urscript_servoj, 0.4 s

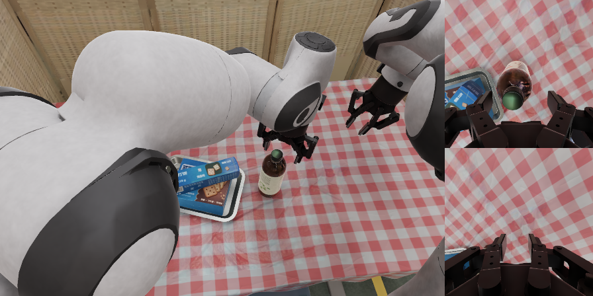R joints 0 16 -24 -117 24 117 -47, 515 -413 186, -7 31 -95, -60 -77 -21, 31. L joints -34 19 -11 -110 5 128 -57, 440 -183 197, 1 1 -100, -59 -81 -1, 73. Camera 13 18 837, 58 -7 -81, -11 -99 1
servoj([-0.0049, 0.2730, -0.4196, -2.0349, 0.4169, 2.0420, -0.8131]) # right
rq_move(162) # right
servoj([-0.5944, 0.3281, -0.1966, -1.9237, 0.0939, 2.2418, -1.0011]) # left
rq_move(35) # left

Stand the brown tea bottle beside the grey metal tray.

rq_move(161) # right
servoj([-0.5858, 0.2509, -0.2081, -1.8502, 0.0677, 2.0946, -0.9813]) # left
rq_move(36) # left
